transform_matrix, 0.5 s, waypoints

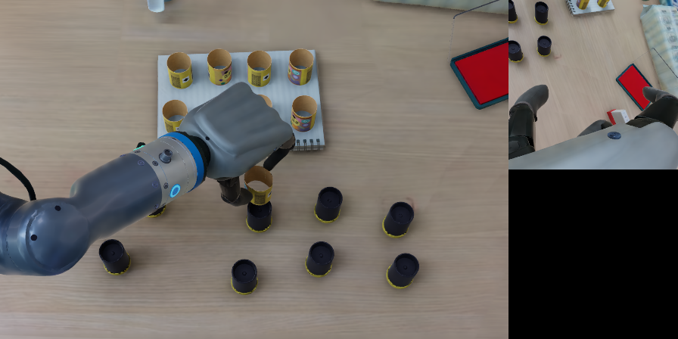R 306 -326 204, 48 47 -74, 87 -34 35, 96, tips 18 24 131, 16 154 144, 1 82 87, -17 76 79, -36 79 73. L 323 -9 103, -23 -30 -93, 81 -59 0, 32, tips 12 52 145, 14 121 143, 21 79 98, 37 78 84, 54 84 80. Camera -8 2 879, 41 -1 -91, 0 -100 1
right matrix: 0.085 0.873 0.481 0.306 0.815 -0.339 0.470 -0.326 0.573 0.352 -0.740 0.204; gripper: 0.096; thumb: 0.018 0.024 0.131; index: 0.016 0.154 0.144; middle: 0.001 0.082 0.087; ring: -0.017 0.076 0.079; little: -0.036 0.079 0.073
left matrix: 0.546 0.807 -0.225 0.323 0.748 -0.591 -0.302 -0.009 -0.376 -0.004 -0.926 0.103; gripper: 0.032; thumb: 0.012 0.052 0.145; index: 0.014 0.121 0.143; middle: 0.021 0.079 0.098; ring: 0.037 0.078 0.084; little: 0.054 0.084 0.080

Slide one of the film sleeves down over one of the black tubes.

left matrix: 0.581 0.778 -0.240 0.314 0.721 -0.629 -0.291 -0.012 -0.377 -0.004 -0.926 0.093; gripper: 0.030
